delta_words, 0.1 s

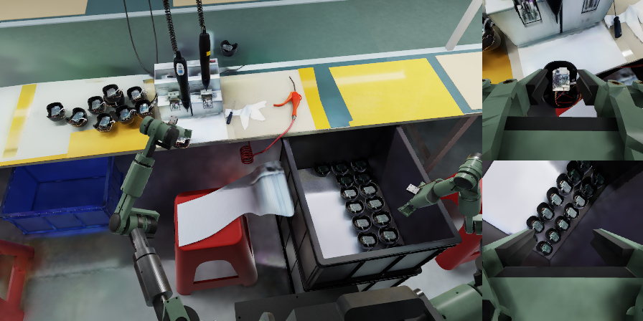R 644 1183 604, -5 96 28, 67 -17 72, 75. L -242 1047 842, 12 81 57, 98 1 -21, 44. Camera 1127, 0 83 56, 100 0 0

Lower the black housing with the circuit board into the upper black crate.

L left 3 up 2 away 5 tipaway 10 tipright 3 open 32
